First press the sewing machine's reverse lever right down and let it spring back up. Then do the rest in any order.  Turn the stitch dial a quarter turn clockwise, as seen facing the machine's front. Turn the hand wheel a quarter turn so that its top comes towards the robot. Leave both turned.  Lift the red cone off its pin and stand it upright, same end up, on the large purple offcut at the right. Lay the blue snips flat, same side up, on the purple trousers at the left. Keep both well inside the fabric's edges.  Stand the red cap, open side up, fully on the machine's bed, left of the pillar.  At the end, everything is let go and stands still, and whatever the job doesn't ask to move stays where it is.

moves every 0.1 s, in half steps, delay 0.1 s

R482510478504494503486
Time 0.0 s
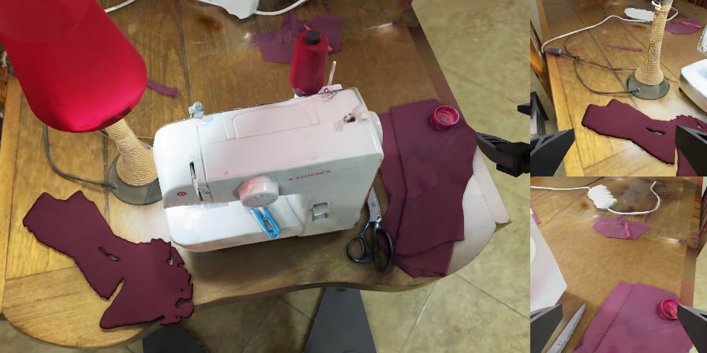C565 R587633334457558569584499554089e615622215 L391633272519557580598499478090e425636170

R464520454509486508485
R460524445508486510492
R461526448507488507484
R458526447507486507484e470500443
R458526447506486509491e470498445
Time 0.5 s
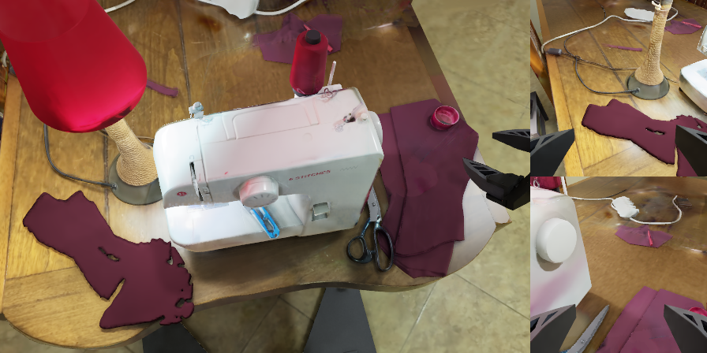C565 R577637322445549567577499564061e609625204 L391633272519557580598499478090e425636170

R455526450506486509483
R448526455508486510484
R447526457508486510492
R444526462506492509483
R441526468506498509484
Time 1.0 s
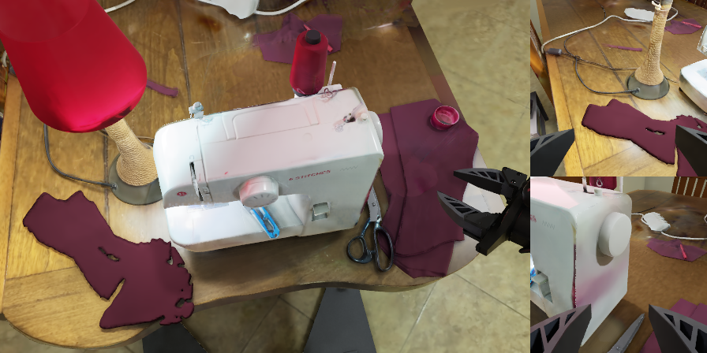C565 R565643312434539564569499572038e601626193 L391633272519557580598499478090e425636170

R439522470508500510492
R438522475506500511484
R435522479506500511484
R438518482506500509492
R460512488503500507500
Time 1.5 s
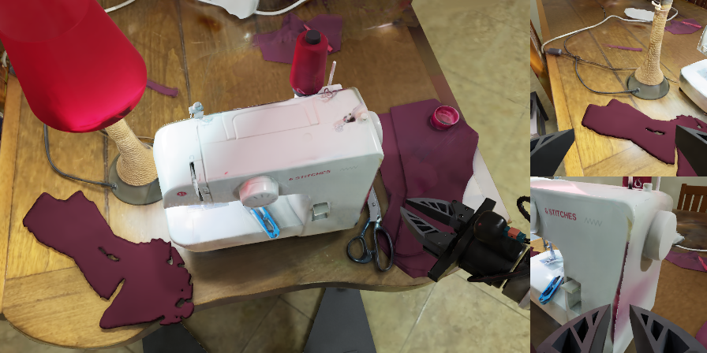C565 R549649306431529566569499572015e591628185 L391633272519557580598499478090e425636170

R467510491503500505485
R469510492505500505485
R467508489503500507500
R475508493
R479506494502500502500
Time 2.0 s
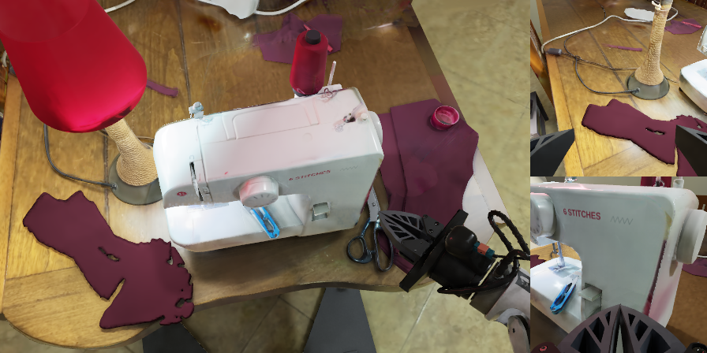C565 R542651304430524567569500572000e586628182 L391633272519557580598499478090e425636170

R483504495
R487504495502500502500
R489504496
R491504496
R490504498502500502500
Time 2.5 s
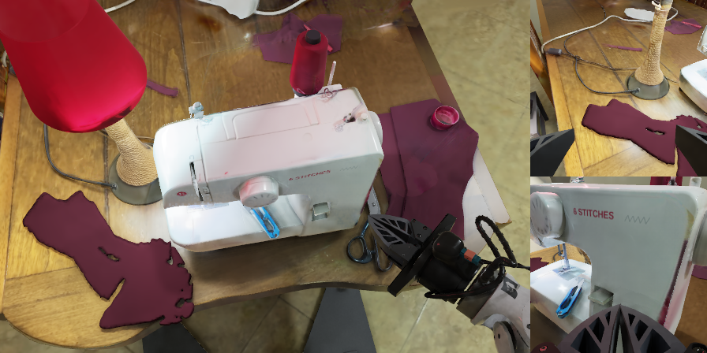C565 R538652303430522567569500572000e585628181 L391633272519557580598499478090e425636170

R490504498
R494504499
hold
hold
hold
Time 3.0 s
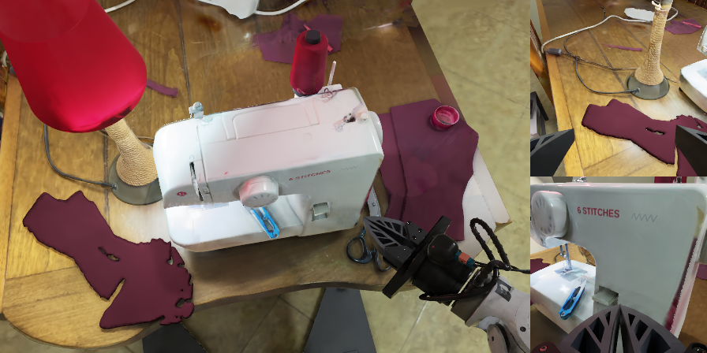C565 R537652303429521567569500572000e584629182 L391633272519557580598499478090e425636170

hold
R475506511500504502500
R453512521500506502500
R438510524502506502500
R438510524502506502500
R451520521500504502500
R468530518
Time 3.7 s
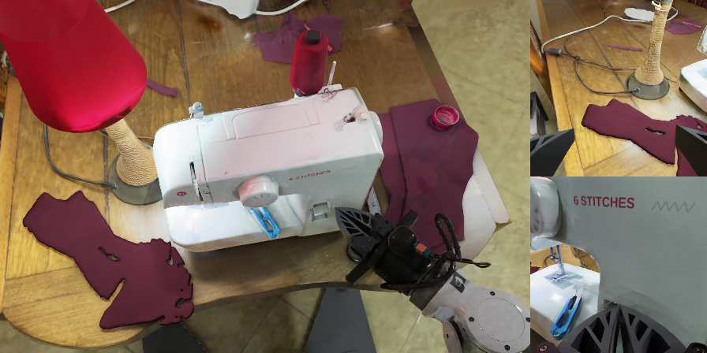C565 R525656309434521572573499568000e581635185 L391633272519557580598499478090e425636170

R484524509
R495522503
R500528502
R502534500
R502522500
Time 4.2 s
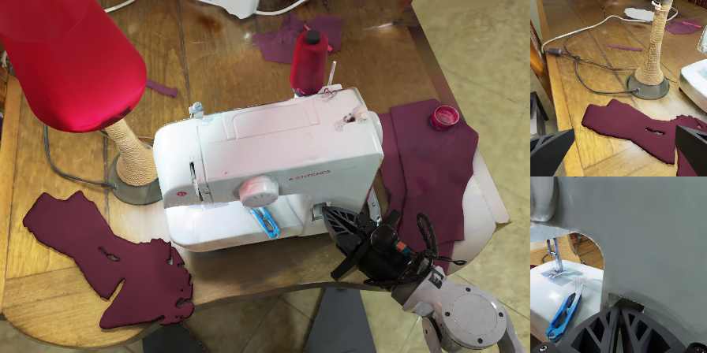C565 R522662311433520572573499568000e580638187 L391633272519557580598499478090e425636170

R502520500
R502520500
R502520500
R502520500
R502520498
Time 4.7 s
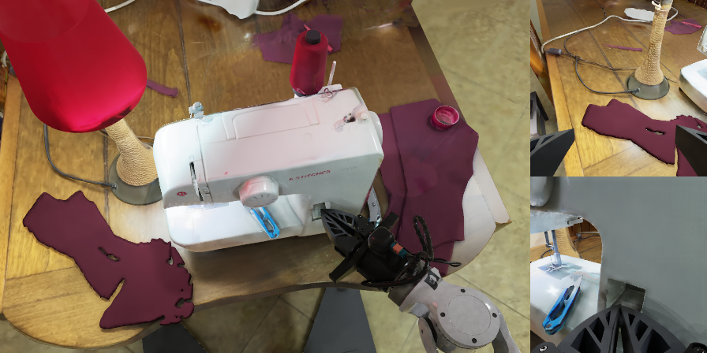C565 R522665311433520572573499568000e579639188 L391633272519557580598499478090e425636170

R502518498
R502518498
R502518498
R502518498
R502518498
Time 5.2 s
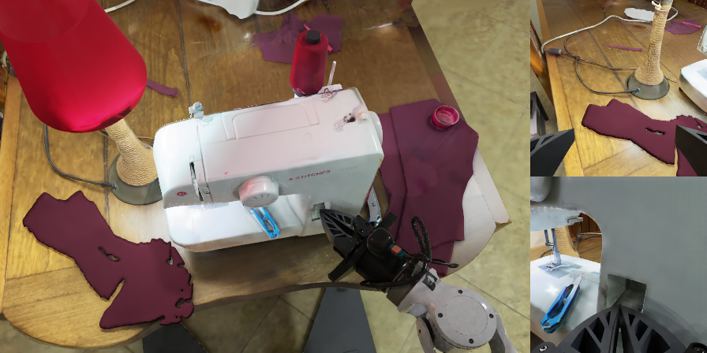C565 R522666311433519572573499568000e580639188 L391633272519557580598499478090e425636170

R505518497
R505518497
R505518497
R505518497
R505518497
R505518497
R507480493
R508442489
R531432490497492495515
R553452490495484493515
R566464495494482489526
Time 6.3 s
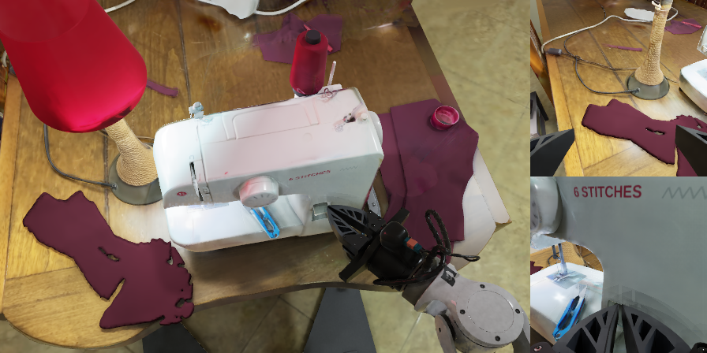C565 R527656309430523567569501572013e584636188 L391633272519557580598499478090e425636170

R564468496494482489517
R565468503496482489525
R566470509494482489518
R560470518497478485521
R555470523501474484514
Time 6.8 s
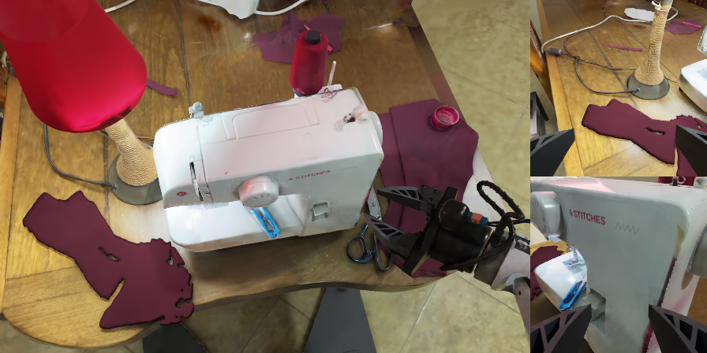C565 R542648309421534552555500584052e599632199 L391633272519557580598499478090e425636170

R547472530503472482516
R544472535504470480510
R537472542506466481514
R533472547506466481510
R528478546504468480514
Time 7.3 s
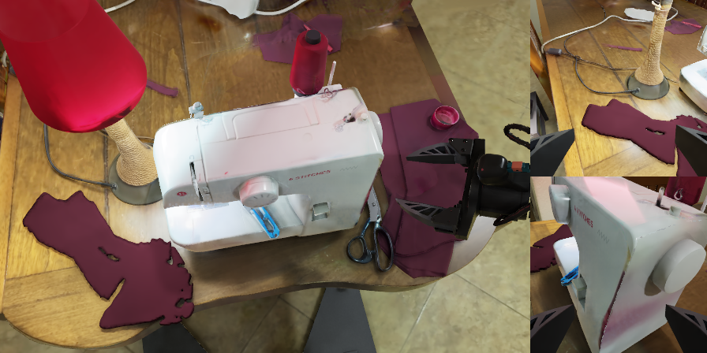C565 R553641317416545529528490596076e616622222 L391633272519557580598499478090e425636170

R522482543504468480510
R511486547506468481509
R504488554506470481505e527378601
R485498554505472483500e514346605
R473508556505472483500
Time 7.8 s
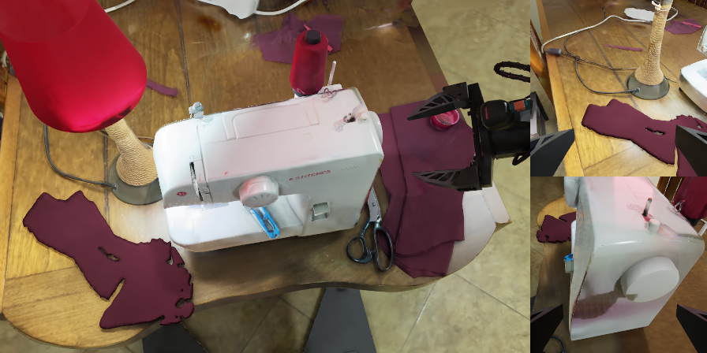C565 R553636331417556509498481598089e623600246 L391633272519557580598499478090e425636170

R482514527501482486500
R484518519500490488500
R471520521501490494500
R469518520502488492500e464440558
R484512511501492494500e477464532
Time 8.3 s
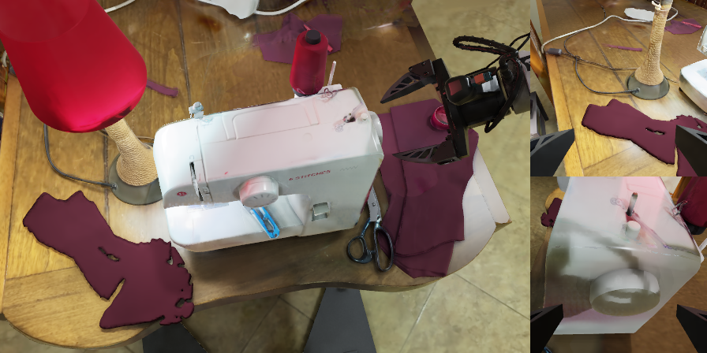C565 R546639337421562500484479596089e619578263 L391633272519557580598499478090e425636170

R489514502501498496494
R485516501500500500494
R482514497
R484512499
R486508499
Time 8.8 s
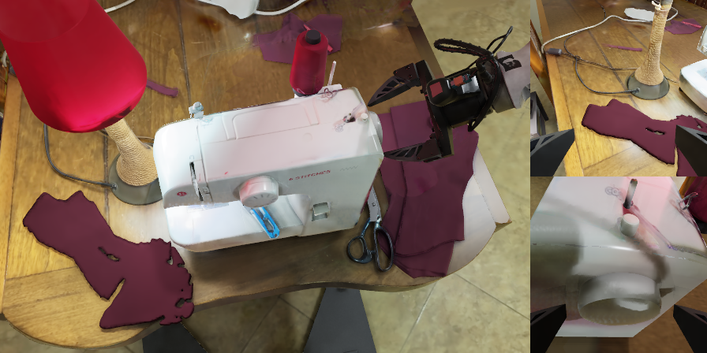C565 R543643338422563500483479596084e616574267 L391633272519557580598499478090e425636170

R488506498
R488504498
R488504500
R488506500
R490504500
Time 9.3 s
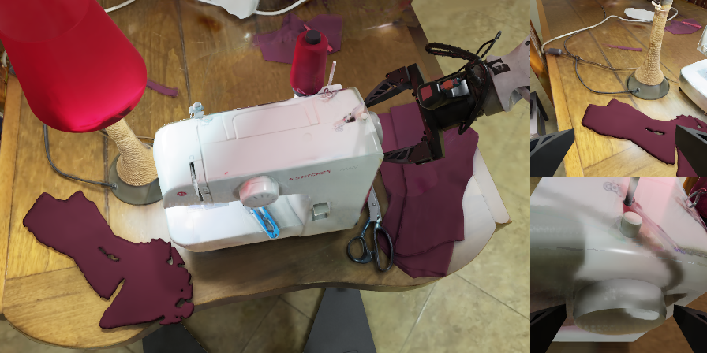C565 R541645338422563500483479596084e615574269 L391633272519557580598499478090e425636170

R494500499500500500467
R496498499500500500467
R498498500500500500480
R498498500500500500486
R498498500500500500486
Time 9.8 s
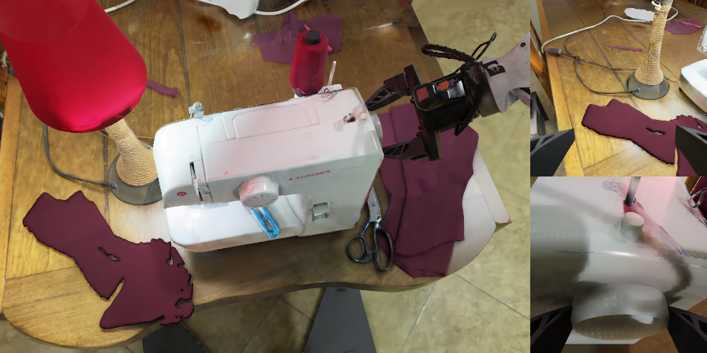C565 R540645338423563500482479596066e616575268 L391633272519557580598499478090e425636170

R498498500500500500486
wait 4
R500500502516498503490
R499498504531498506490
R497498504537500509490
R497498504537502509490
R497496504537502509490
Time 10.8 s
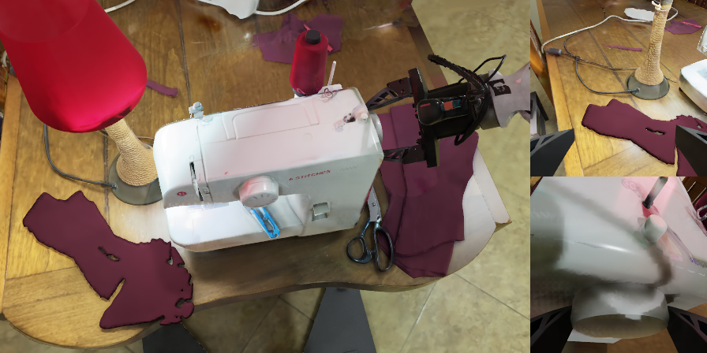C565 R540645339420558514482455587065e620582260 L391633272519557580598499478090e425636170

R497496504537502509490
R497496504537502511490
R497496504537500511490
R497496504537500509490
R498496502537502509490
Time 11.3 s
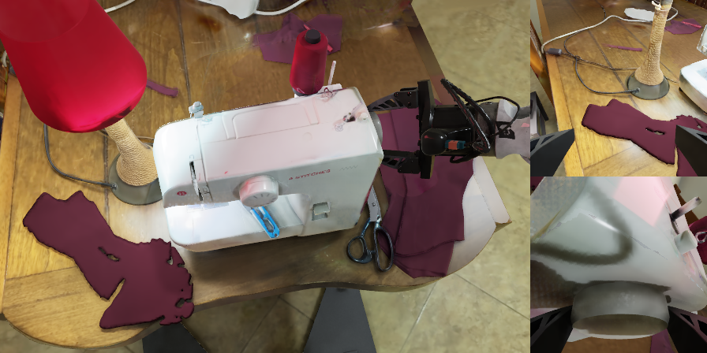C565 R540644340416544532486426566065e624597248 L391633272519557580598499478090e425636170

R498496500537502509490
R498496502537500509490
R498496502537500509490
R498496500535500509490
R498498500535500509490
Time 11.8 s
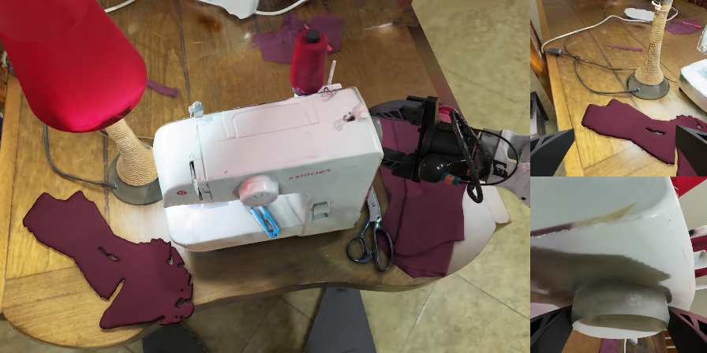C565 R540643340414525544492407537065e623610239 L391633272519557580598499478090e425636170

R498496502537502509490
R498496502537502509490e482548480
R498496500537500509490e480546486
R498498500535498509490
R498496500535500509490
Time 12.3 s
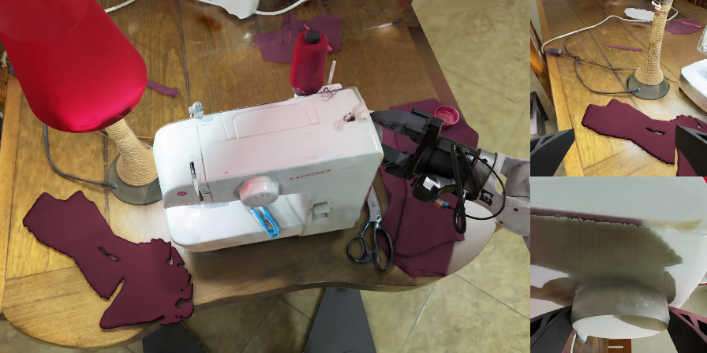C565 R540642341413502549499400502065e618622234 L391633272519557580598499478090e425636170

R498496500535500509490
R498496500537500509490
R498498500521500506490
Re501498504
Re507490505
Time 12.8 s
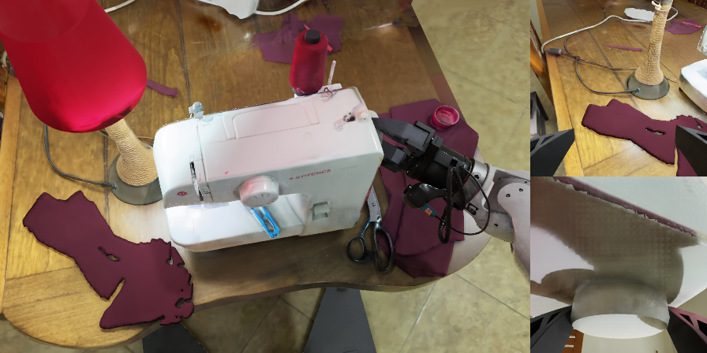C565 R540641341413486548503402479065e612632233 L391633272519557580598499478090e425636170

hold
hold
hold
R498500498498498500521
R498500498498498500521
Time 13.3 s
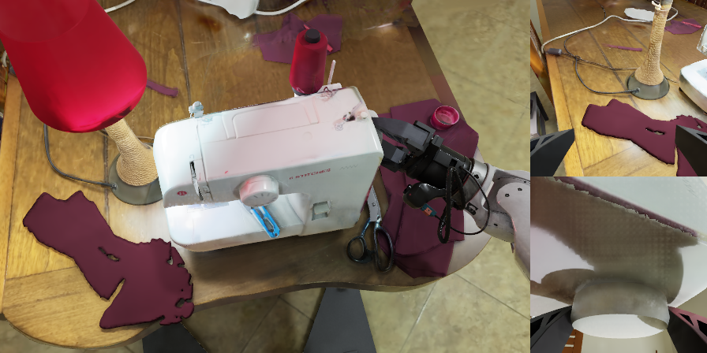C565 R540641341413486548504402479069e613631233 L391633272519557580598499478090e425636170

R498504498500500500514
R500506500
R500504500
hold
hold
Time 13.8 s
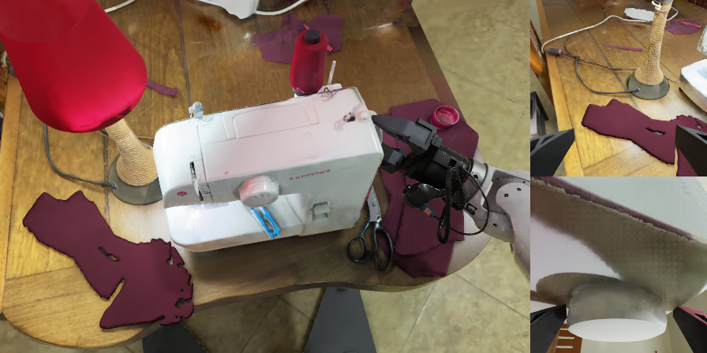C565 R539641340413486548504402479083e614630232 L391633272519557580598499478090e425636170

R528504491500500500505
R555508480500500500505
R552508463496498497500
R535504448493496495500e529444465
R515496436493494495500e529440459
R501496431493494495500
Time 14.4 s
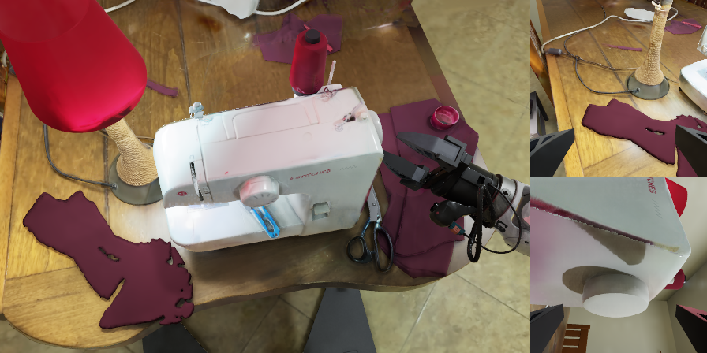C565 R549642330412490546502401483088e617622225 L391633272519557580598499478090e425636170

R492494429493494496500
R489494433493494496500
R476492438491494494500e508458461
R462490446491494494500e510454471
R444488454493494493500
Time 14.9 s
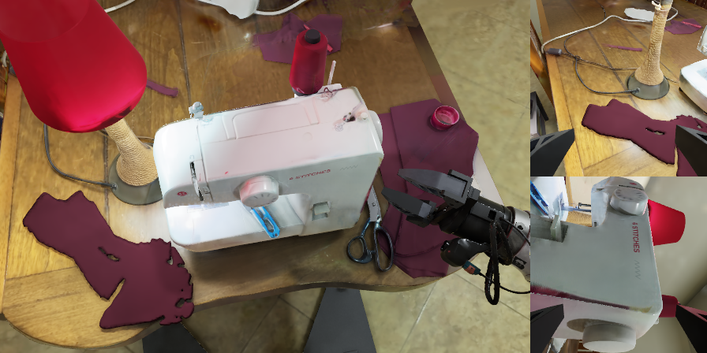C565 R544641313409497542499400491088e619614214 L391633272519557580598499478090e425636170

R440488466496496491500
R435486477496496491500
R432488484495496493500
R427488486497496493500
R427490486495496493500
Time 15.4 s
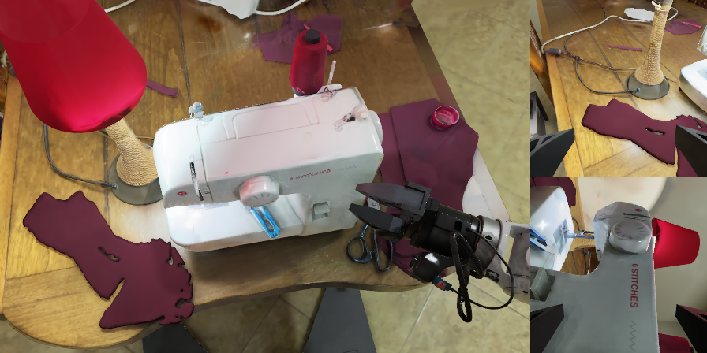C565 R528639308409507540490401496088e621609215 L391633272519557580598499478090e425636170

R427486486495496493500
R427486486497496493500
R427488488497494493500e516484564
R427490488495494493500e517476581
R455494489497494495500
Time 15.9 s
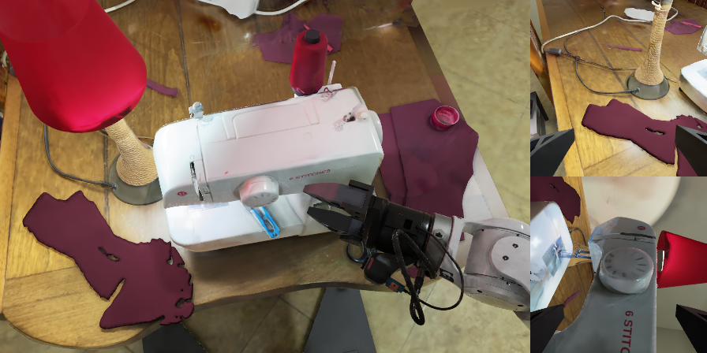C565 R510637307409515538483401500088e623606227 L391633272519557580598499478090e425636170

R460498494
R458502506
R455504501
R474504497
R482510498499496496490e483410598
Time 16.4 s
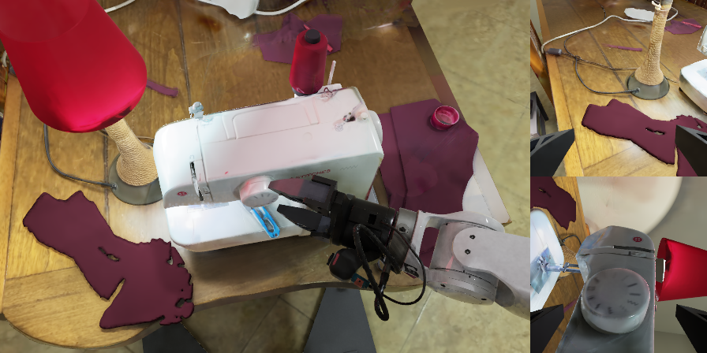C565 R501637307408516536483401500088e624596248 L391633272519557580598499478090e425636170

R480506506498500498490
R478514498502496492495
R482506500
R485504501
R489502502
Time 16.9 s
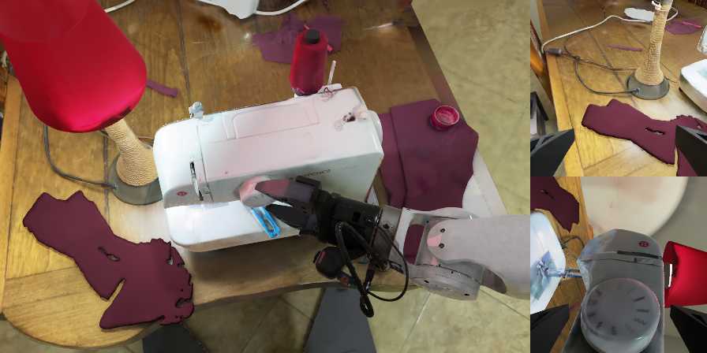C565 R497638309409517537482402500079e619583264 L391633272519557580598499478090e425636170

R489502502
R489500504
R489502504
R491500502
R496500501500498500466
